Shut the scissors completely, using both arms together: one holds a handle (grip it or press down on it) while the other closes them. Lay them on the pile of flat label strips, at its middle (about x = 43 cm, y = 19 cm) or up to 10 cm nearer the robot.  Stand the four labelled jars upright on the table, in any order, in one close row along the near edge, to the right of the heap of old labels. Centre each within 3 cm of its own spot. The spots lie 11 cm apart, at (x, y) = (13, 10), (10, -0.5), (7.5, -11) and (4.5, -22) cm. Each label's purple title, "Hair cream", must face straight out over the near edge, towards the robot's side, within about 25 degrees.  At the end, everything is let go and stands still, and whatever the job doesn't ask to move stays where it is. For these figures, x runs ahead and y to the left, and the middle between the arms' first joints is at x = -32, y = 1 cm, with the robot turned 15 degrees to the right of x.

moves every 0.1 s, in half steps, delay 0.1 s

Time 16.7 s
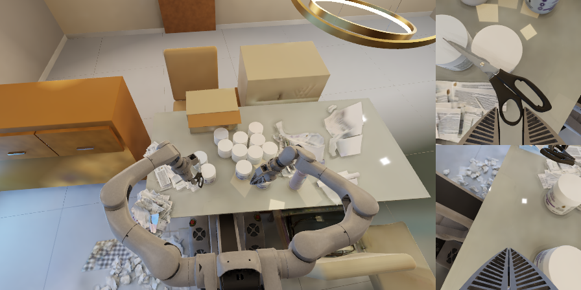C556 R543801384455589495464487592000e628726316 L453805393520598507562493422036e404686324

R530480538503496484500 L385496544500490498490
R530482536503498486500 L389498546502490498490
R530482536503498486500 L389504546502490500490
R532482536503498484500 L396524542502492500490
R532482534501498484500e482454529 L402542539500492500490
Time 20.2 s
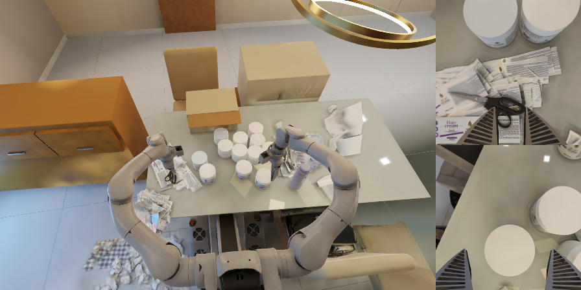C556 R564802401486599492456501590118e614700333 L430806410503600506534505406041e412687330

R502518500 L624500507499578518500
R502524496e494492504 L624502507499578518500
R502528494e492490506 L622502507499578518500
R500512504 L618502504499576518500
R500510504 L600506501497564516500
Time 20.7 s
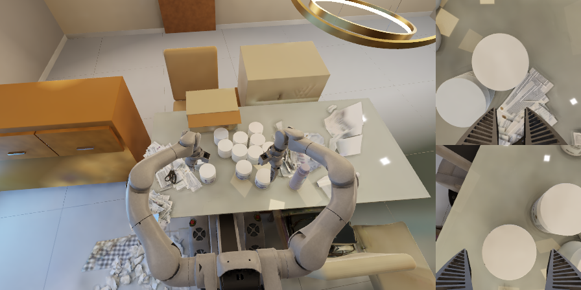C556 R563806401486599492456501590118e613699334 L464806413491599509459504409041e432683339

R502514500 L582506500497552512500
R502516498 L554504503500534508500e558490507
R502518494e494492504 L532502500500522506500e546486501
R504516494e494492504 L516490507502510504500
L506492504
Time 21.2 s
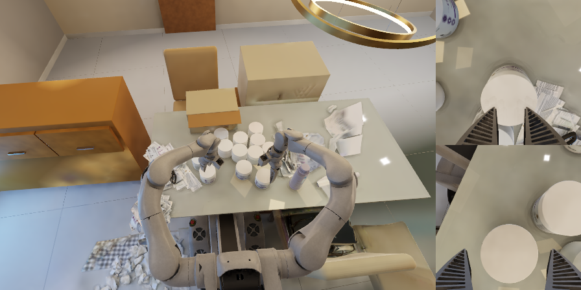C556 R564809401486599492456501590118e613699335 L477807413487599511435500424041e444683342

R500498504 L496496502
L496498502
L496498502
L496498500
hold
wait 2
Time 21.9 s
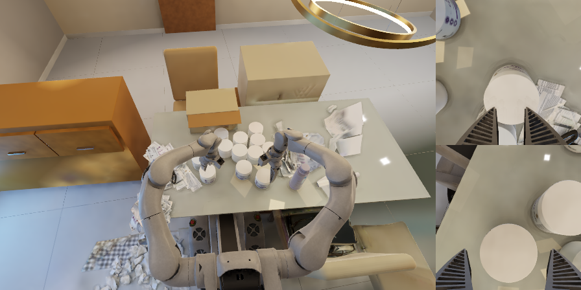C556 R564809401486599492456501590118e612699335 L477807413487598511435500424041e445682342

hold
R498516500 L498506500500500500540
R498534498 L498514500500500500540
R500550492 L500518500500500498540
R505556488 L500520500500500500540
R507554488 L498522500500500500533e518498501
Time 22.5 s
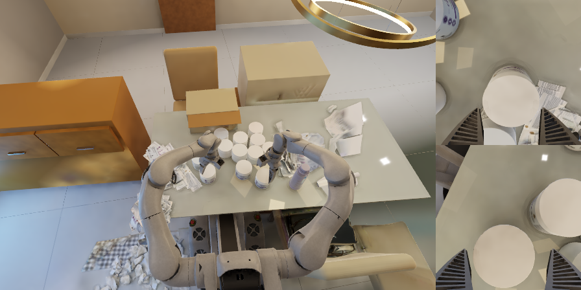C556 R563814403485599494456499590118e612700336 L476809413487599511435500424105e446683342

R507550488 L500522500500500500516e522498501
R507536488 L506510506502502500505
R507522488 L506512504
R507514490 L502524500
R507514490 L502534500
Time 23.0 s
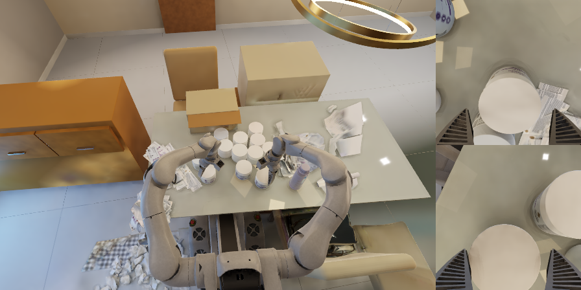C556 R563819402485599494456499590119e611703337 L476814413487599511435500424119e448684342

R507514490 L500540502
R502510494 L500544502
R502506496 L500530500
Re498492502 L500514500
Re498490502 L500504504
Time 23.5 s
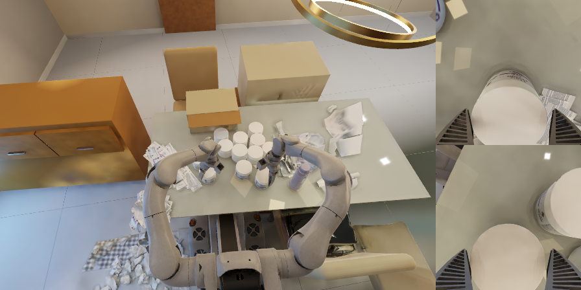C556 R564822401486599492456501590119e611703337 L476821413487599511435500424119e449688344

R496492504 L500502504
R496488508 L500502502
R496490506 L502502502
R496492504
R498496502
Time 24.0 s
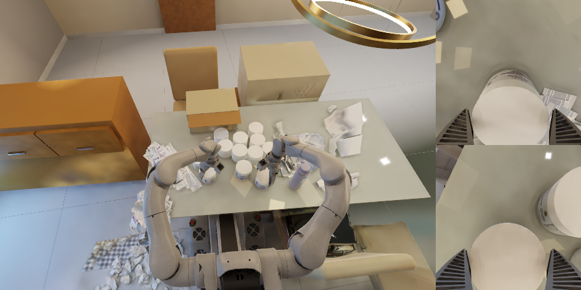C556 R564821401486599492456501590119e611703337 L476821413487599511435500424119e449688344

hold
hold
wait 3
R500502500500500498460 L500500500500500500460
R500500500500500498460 L500500500500500500460
R500500498500500500460 L500500500500500500460
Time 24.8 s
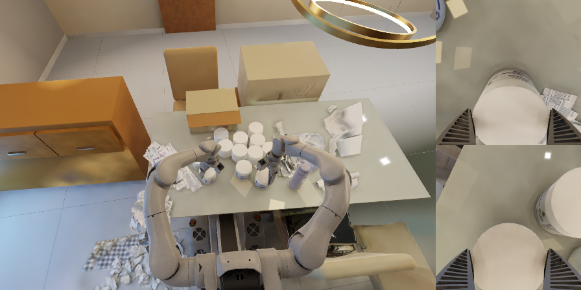C556 R563821401487599493456501590111e610702337 L476821413487599511435500424113e449688344

R500500498500500500460 L500500500500500500460
R500500500500500500460 L500500500500500500460
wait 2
R498476498 L500480498
R496454496 L500460496500502500490
R468450468502488500490 L506448466500514498490
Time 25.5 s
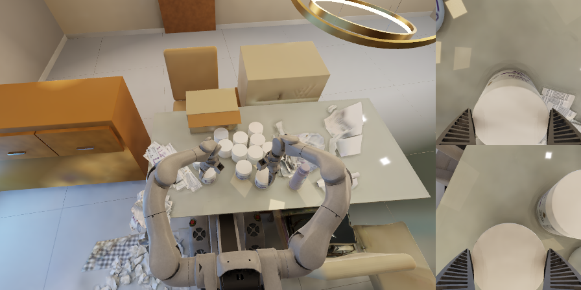C556 R563817400487599492456501590111e611700337 L476818413487598511435499424113e447685342

R443460441502478500490 L509450436500526498490
R426476422500472500490 L507468412500536500490
R424490418502472500490 L509482402502540500490
R423498414502470500490e496488500 L512490390500542498490
R425500414500470500490e492496508 L512490392500542498490
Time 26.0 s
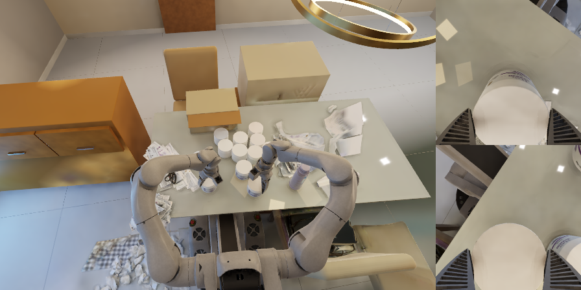C556 R546812381489599490437501577111e610693335 L479813390491599514415500448113e439673336

R445524443500480500490 L511496400500538500490
R474550471500490500490 L513504405500536500490e465484478
R489546485 L507522442502522498490e474508497
R497534488 L503538476500506498490
R500520494 L498534492
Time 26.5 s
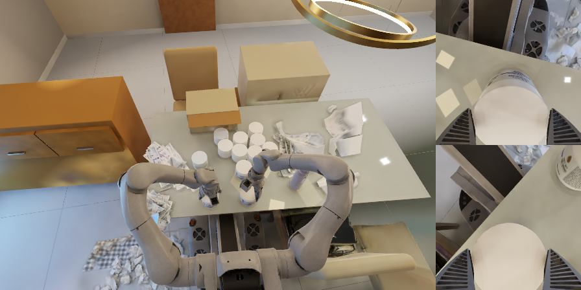C556 R538818373489599490430500571110e609694337 L481817372495599516405500470112e433669332

R500512494 L500522496
R502508496 L500510502
R502508496
R500508496
R500508496
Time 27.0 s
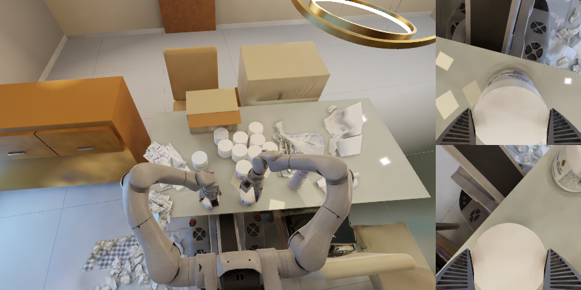C556 R538819373489599489430500571110e608695337 L481820372495599516405500470112e434672334

R500506498
hold
hold
hold
hold
R500498502500500500514 L500498500500500500514
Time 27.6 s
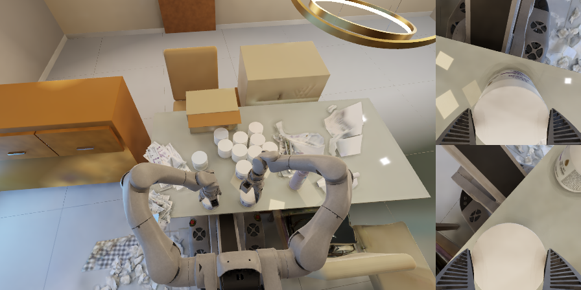C556 R538820373489599489430501571110e608695337 L481820372495599516405500470112e434672334

R500498502500500500510 L500498500500500500509
R500500500500500500510 L500498500500500500508
R498500498
hold
hold
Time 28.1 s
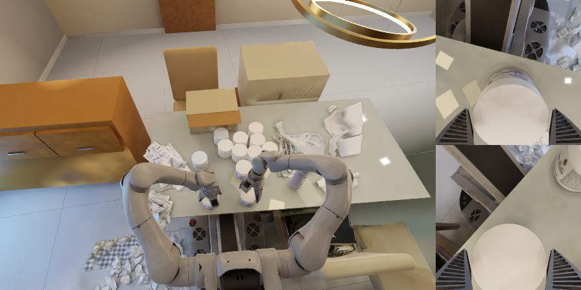C556 R538820373489599489430500571119e608694337 L481820372495599516405500470119e433671333

hold
R500480498 L500478498
R500458498 L500458498
R497432522502512500500 L497438516500504500500
R494420542502524500500 L490426536502506500500
R494448578504548500500 L482452577506508500500
R492480604504566500500e483520519 L474484605506512500500
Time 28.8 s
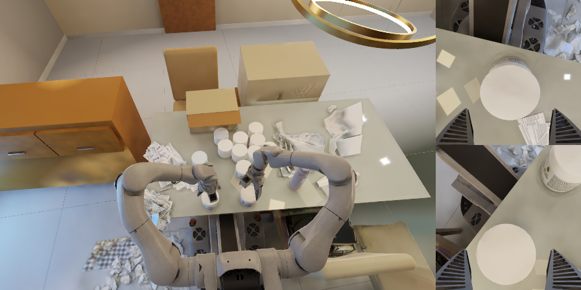C556 R537809377488599489439501580119e608692337 L479808378495598518404500473119e431667329

R494500610502574498500e472538531 L470506613504514500500e489542525
R499516600498576500500 L470512607504514500500e492550530
R499516598498576500500 L468516602504512500500
R499514598498574498500 L470514605504514500500
R497514584498562498500 L472512607504514502500
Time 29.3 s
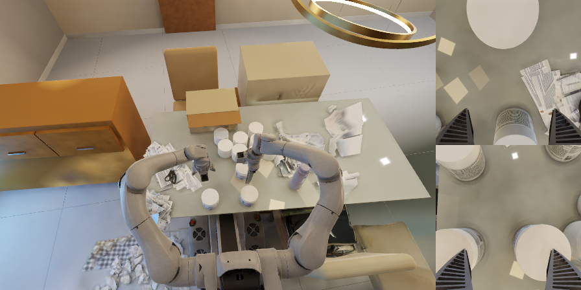C556 R534807404484599500501500600119e600698344 L472806408497597525401501484119e431674334

R498514570500552498500 L472514607504514502500
R499510546500536498500 L477514599504514502500e534562536
R501508526498524500500e475530513 L477516589502512502500e540568536
R499504512498512500500e490522505 L481522555498508500500
R508508502 L490520530498506500500
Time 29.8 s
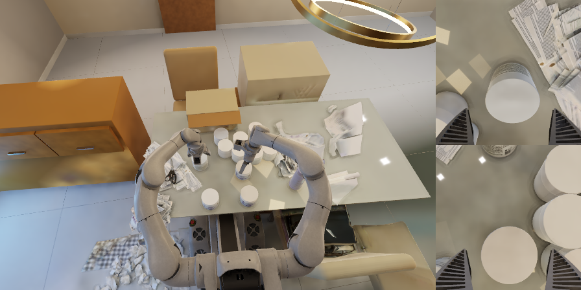C556 R534809418486599506536500593119e589705349 L464807437499595531400500496119e440686342

R502504500 L501512510
L504510498
L504508494
L502508494
L502506494
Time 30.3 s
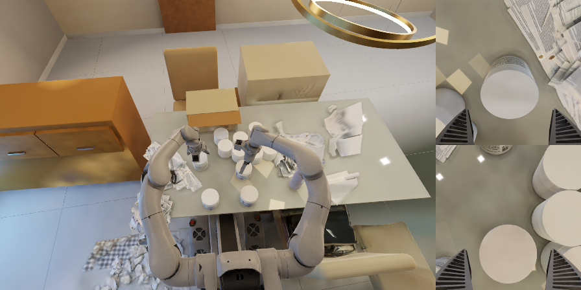C556 R534809418486599505537500593119e589707350 L464808439499595531400500497119e443690344

L502506494
L502504496
hold
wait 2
R500516498 L500518500
R500534498 L502536500
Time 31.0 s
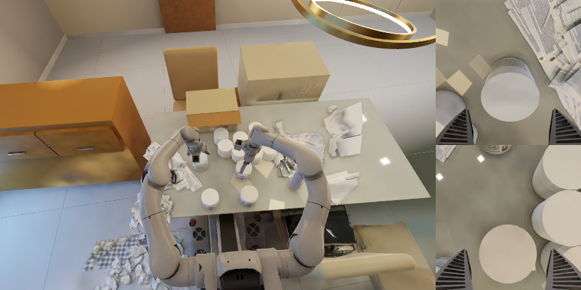C556 R534810418486599505537500593119e589707350 L464809439499595530400500498119e443690344

R498544498 L500544500
R498544498 L498544500
R498540498 L498542502
R496536498 L498540502
R496522500 L496522502
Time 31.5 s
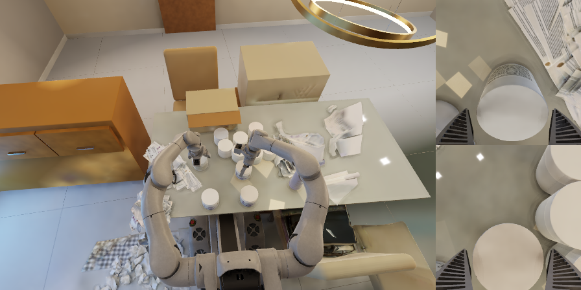C556 R534819418486599505537500593119e588712350 L465819438500595530400500498119e444695345

R498508500 L496508502
L498502504
hold
L498500502
L496500504
hold
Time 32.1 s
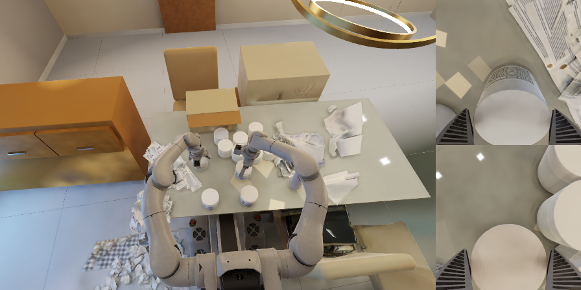C556 R534821418486599505537500593119e588713350 L465821438500595530400500498119e444697346

hold
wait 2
R500500498500500500460 L500498500500500500460
R498500498500500500460 L500498500500500500460
R500500498500498500460 L500498500500500500460
R500500498500498500460 L500498500500500500460
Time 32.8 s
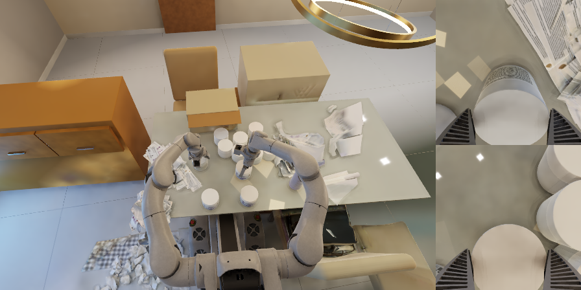C556 R534821418486599506537500593111e588713350 L464821438499595530400500498113e444696346

R500500498500500500460 L500500500500500500460
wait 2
R498480498 L500476498500496500490
R496458496 L498454494
R473446475500494500490 L494448472502472500490
R454444457502488500490 L487456447502448500490
